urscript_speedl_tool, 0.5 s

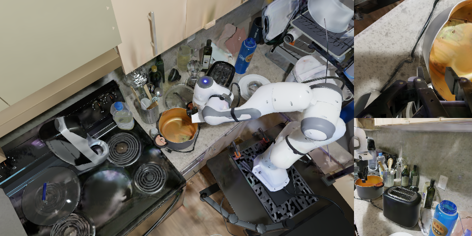R 124 1203 616, 0 100 -1, -99 0 -10, 35. Camera 1344, 1 89 46, 100 -1 0

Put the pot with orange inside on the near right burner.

speedl(in_tool([0.001, -0.001, 0.077, 0.01, -0.01, 0.01]), a=5)
rq_move(151)
